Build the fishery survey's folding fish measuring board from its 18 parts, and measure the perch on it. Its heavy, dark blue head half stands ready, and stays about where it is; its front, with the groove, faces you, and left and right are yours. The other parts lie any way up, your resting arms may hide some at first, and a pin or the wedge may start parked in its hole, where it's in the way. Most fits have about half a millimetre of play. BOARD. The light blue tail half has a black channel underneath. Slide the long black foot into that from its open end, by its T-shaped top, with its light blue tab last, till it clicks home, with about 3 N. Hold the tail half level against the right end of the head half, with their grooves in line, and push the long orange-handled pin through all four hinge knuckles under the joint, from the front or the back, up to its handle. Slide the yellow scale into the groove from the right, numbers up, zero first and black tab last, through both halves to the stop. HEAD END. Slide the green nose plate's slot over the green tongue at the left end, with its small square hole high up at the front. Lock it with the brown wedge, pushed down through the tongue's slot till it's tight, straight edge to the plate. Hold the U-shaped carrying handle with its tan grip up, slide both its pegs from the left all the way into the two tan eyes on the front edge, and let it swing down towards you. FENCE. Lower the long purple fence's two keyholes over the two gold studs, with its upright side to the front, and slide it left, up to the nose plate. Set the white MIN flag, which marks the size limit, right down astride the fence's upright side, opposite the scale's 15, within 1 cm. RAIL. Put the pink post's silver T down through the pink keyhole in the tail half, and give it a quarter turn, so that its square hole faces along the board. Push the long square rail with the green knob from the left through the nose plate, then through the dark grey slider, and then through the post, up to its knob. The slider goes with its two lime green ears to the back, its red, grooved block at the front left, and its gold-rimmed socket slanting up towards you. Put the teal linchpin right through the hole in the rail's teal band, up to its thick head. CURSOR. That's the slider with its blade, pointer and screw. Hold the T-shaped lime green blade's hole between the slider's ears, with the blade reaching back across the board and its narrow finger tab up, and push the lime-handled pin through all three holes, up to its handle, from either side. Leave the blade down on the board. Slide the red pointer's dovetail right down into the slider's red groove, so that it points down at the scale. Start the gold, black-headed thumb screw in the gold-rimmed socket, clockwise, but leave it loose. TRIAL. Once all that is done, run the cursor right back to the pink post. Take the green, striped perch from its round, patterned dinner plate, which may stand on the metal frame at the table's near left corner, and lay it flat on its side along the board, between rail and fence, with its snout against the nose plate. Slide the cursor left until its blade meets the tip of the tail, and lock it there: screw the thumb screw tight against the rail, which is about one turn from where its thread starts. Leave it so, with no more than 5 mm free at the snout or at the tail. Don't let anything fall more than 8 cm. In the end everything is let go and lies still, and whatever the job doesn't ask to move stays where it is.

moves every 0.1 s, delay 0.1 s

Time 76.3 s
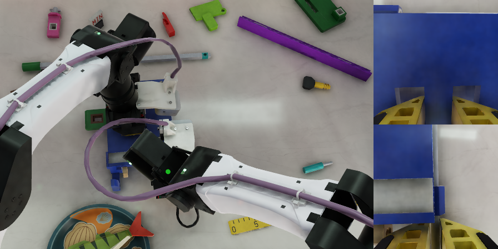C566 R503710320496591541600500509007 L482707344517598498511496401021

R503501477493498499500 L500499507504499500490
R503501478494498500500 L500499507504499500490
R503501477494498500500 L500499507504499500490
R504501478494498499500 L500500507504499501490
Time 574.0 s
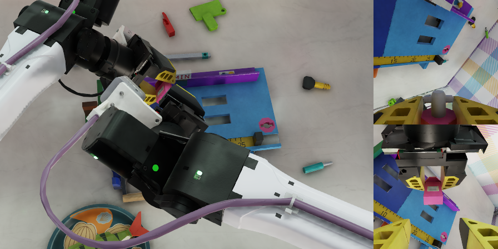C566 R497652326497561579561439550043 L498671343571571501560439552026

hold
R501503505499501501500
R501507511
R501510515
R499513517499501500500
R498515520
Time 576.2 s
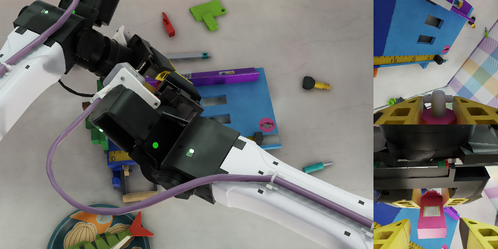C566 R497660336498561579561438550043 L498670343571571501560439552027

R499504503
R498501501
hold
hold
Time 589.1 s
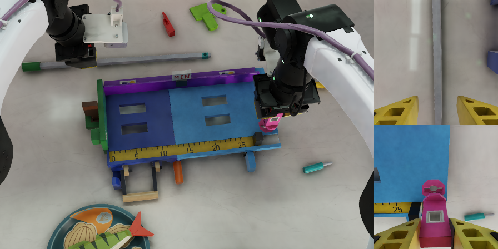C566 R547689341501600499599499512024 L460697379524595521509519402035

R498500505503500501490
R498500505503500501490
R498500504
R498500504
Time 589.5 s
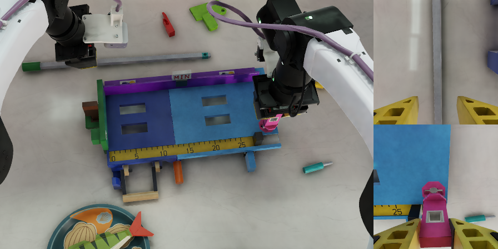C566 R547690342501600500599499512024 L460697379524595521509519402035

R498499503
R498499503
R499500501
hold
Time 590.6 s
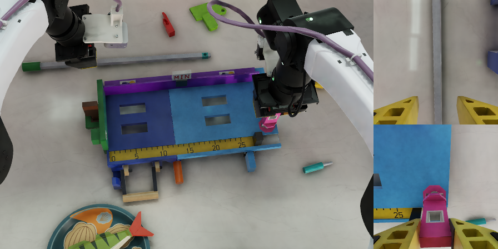C566 R547690343500600502599499512024 L460697379524595521509519402035

R500506500
R499505501
R500506500
R500506500
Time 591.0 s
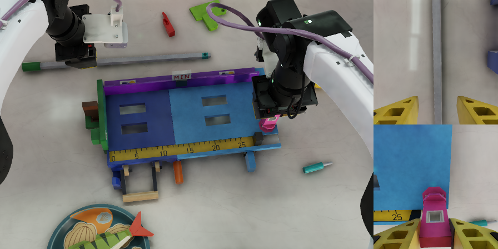C566 R547691342500600502599499512024 L460697379524595521509519402035

R500505500
R500503500
hold
hold
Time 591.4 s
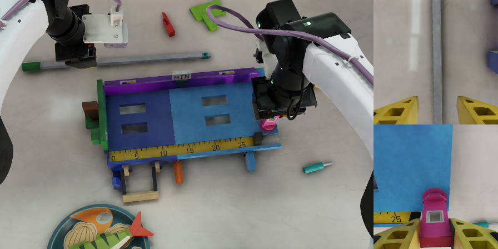C566 R547692342500600502599500512024 L460697379524595521509519402035

R500503500
R500504500501501499490
R500505500
R500505500
R501503501
R501501501
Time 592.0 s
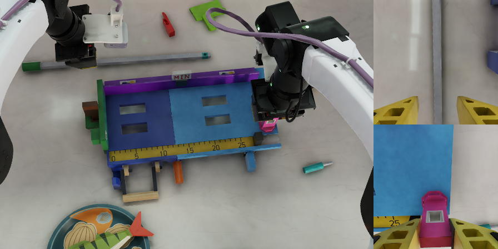C566 R547694342500600502599500511024 L460698379524595521509519402035

hold
hold
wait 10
R500501500500506500490
R499500500500513500490
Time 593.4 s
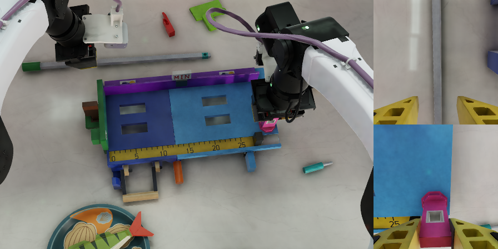C566 R547694342500600503599500510024 L460698379524595521509519402035

R499500500500519500490
R499500500500523500490
R498501500500525500490
R498500500500526500490
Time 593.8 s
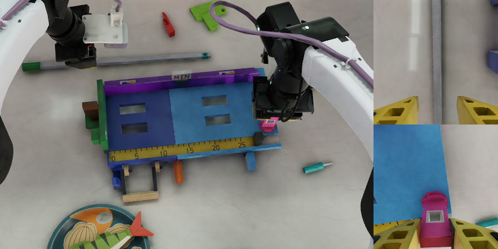C566 R547694342500600503600500493024 L460698378524595521509519402035

R498500500500527500490
R498500500500527500490
R498500500500527500490
R498500500499527500490
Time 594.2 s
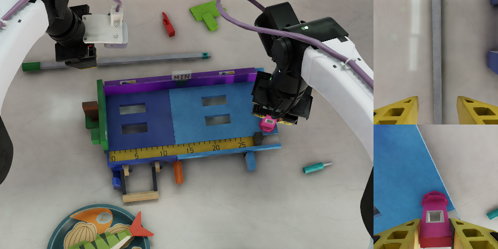C566 R547694342501600503595500468024 L460698378524595521509519402035

R498500500499528500490
R498500500499528500490
R498500500499528500490
R498500500499527500490
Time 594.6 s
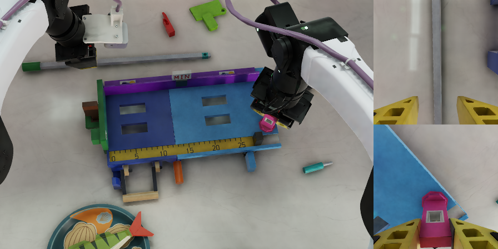C566 R547694342501600503583500444024 L460698378524595521509519402035

R498500500499527500490
R498500500499527500490
R498500500498528500490
R498500500498528499490
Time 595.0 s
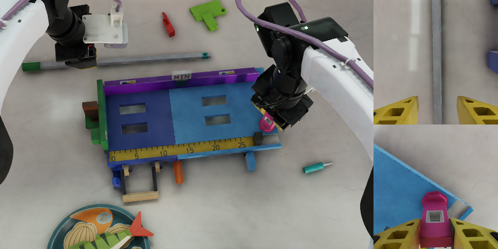C566 R547694342501600502565501424024 L460698378524595521509519402035

R498500500498528499490
R498500500498528499490
R499500500498528500490
R499500500498527500490
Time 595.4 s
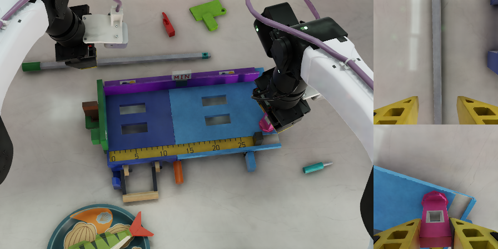C566 R547694342502600502542501409024 L460698378524595521509519402035

R499500500497526500490
R499500500497524500490
R499500500497517500490
R499501500497511500490
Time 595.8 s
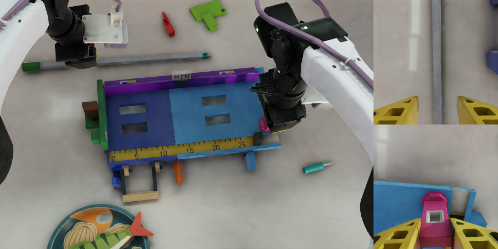C566 R546694341502600502520502402024 L460698378524595521509519402035

R499501501497506499490
R499500500497503499490
R499500501497502499490
R499501500497501499490
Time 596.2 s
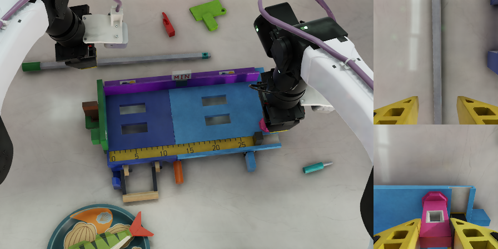C566 R546694341502600502513502401024 L460698378524595521509519402035

hold
hold
hold
hold
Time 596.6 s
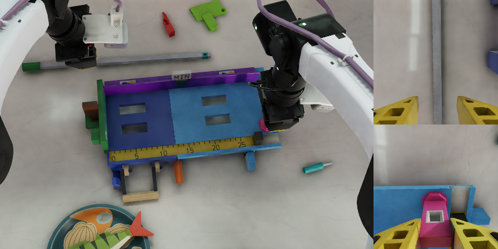C566 R546694342502600500512500401024 L460698378524595521509519402035

hold
hold
R499501500500500500519
R499501500500500500519
R499501500500500500516
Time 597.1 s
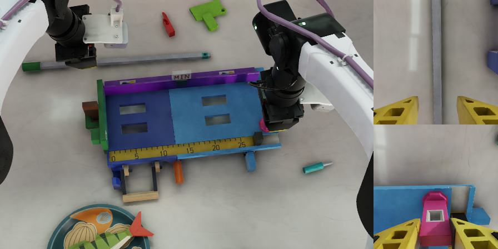C566 R546694342503600500512500401033 L460698378524595521509519402035

R499502498
R499502497
R500502498
R500495498
R501488498
R501477498
R501469497
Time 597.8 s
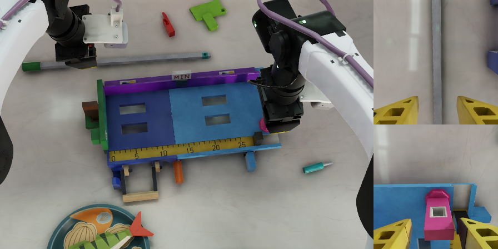C566 R546692343503600501512501401041 L460698378524595521509519402035

R502467494
R503469491496500500500
R504480489495500499500
R504490489495500499500
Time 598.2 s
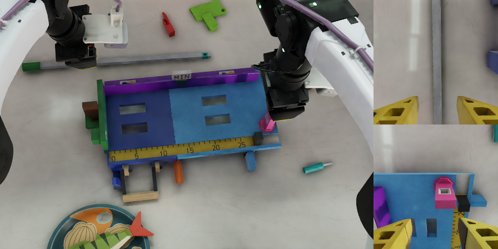C566 R545682344502600504512504401041 L460698378524595521509519402035

R504499489495500499500
R503501491496500499500
R502501494496500500500
R502501494497500500500
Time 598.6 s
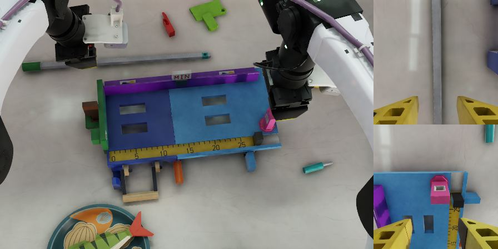C566 R546680343502600502512502401041 L460698378524595521509519402035

R502501496
R501501498
hold
hold
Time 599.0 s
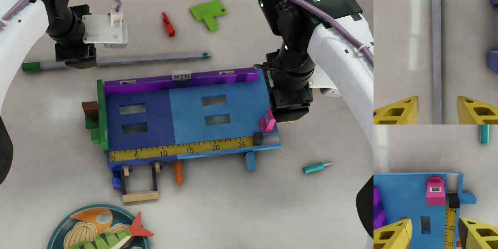C566 R546680342503600500512500401041 L460698378524595521509519402035

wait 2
R500497493497495503505 L504505500
R500494487495491505505 L507511500
R500497475491485509500 L508516502
R502500466489482511500 L509517505
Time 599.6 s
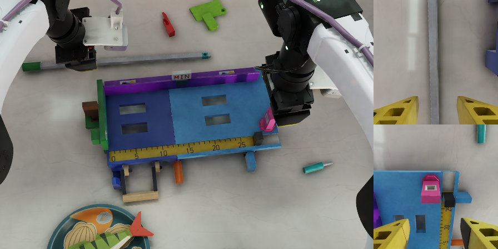C566 R546680340501600497517497401046 L459700377524595519509517402035

R503502457487481513500 L509516509
R502499453488480515500 L510516509
R499495452491480518500 L511515510
R498496451491480519500 L512516510
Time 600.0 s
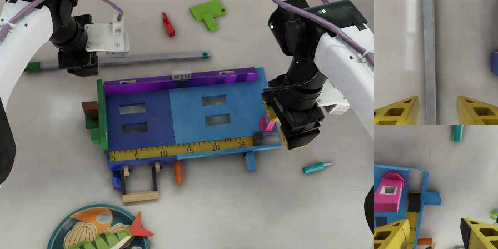C566 R548685328495598480534483407046 L460705378524595518509516402035

R498498450491481520500 L513515510
R497500451491482520500 L514515509
R497497464495486517500 L513511507
R495496465496488517500 L513509507
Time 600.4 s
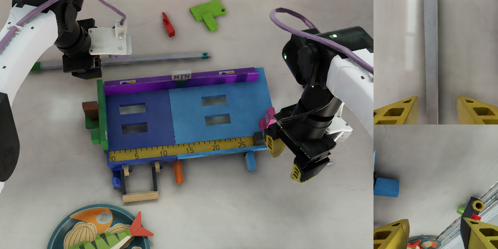C566 R549688314485593465552477418046 L460711379524595518510516402035

R495497462496488519500 L512508507
R496497466496490517500 L511507507
R495499466497491518500 L510504506
R494499468497492518500 L510502505
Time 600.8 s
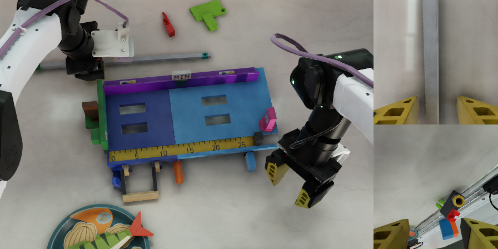C566 R550690303478587456563478426046 L461713380524595518510516402035

R495500467497493517500 L510502505
R494499475499494516500 L510502505
R494499480501496514500 L510502504
R494499483502497513500 L509502503
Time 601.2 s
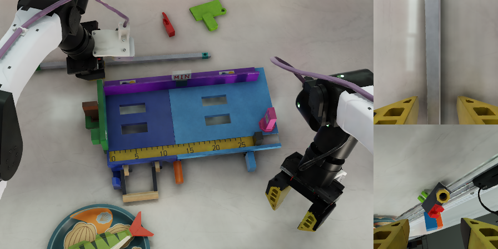C566 R550692293472580447571480433046 L462713381524595519510518402035

R494499487503498511500 L505502502
R494498492503499510500 L501502500
R495499495503500508500 L498502500
R495500495503500507500 L497502500
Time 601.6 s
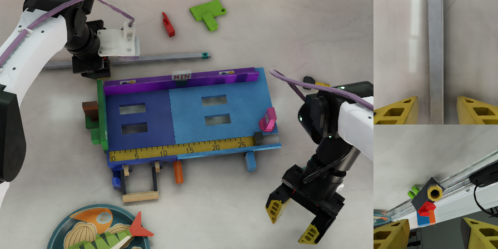C566 R549693288468576444574483435046 L464713381525594521509519402035

R496501494503501507500 L497502500
R496501493502501507500 L497502500
R496501494503501507500 L498502500
R496499497504501506500 L498502499
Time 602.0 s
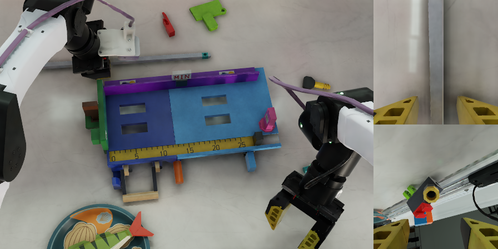C566 R549694286467574442575484436046 L464713381525594521509519402035

R496498499504501505500 L498502500
R496496501504502505500 L498502500
R496496501504502505500 L498502499
R496496501504502504500 L498502499
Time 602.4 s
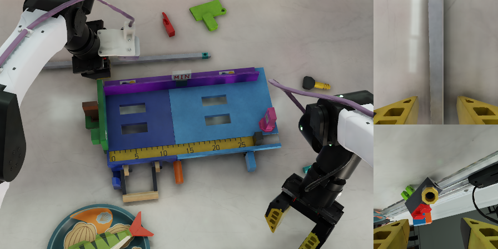C566 R549695285467574442576484437046 L464713381525594521509519402035

R496496501504502504500 L498502499
R497497500503501504500 L499502499
R498498500502501503500 L499502499
L499502499
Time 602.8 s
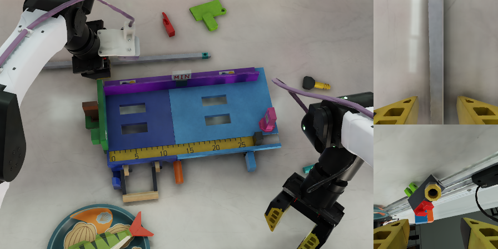C566 R549694285464574444575489435046 L464713381525594521509519402035

L499502499
L499502499
L499502499
L499502499
